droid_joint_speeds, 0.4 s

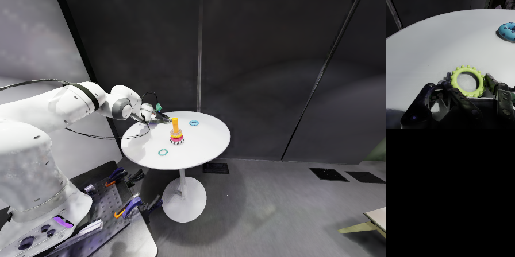R joints 32 78 16 -48 -94 125 -65, 763 437 14, 82 -29 -50, -35 -94 -2, 64. Camera 192 -485 498, 61 63 -49, 72 -70 -1

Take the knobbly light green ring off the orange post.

[0.00, -0.01, -0.01, -0.02, 0.00, 0.01, 0.00, 0.00]
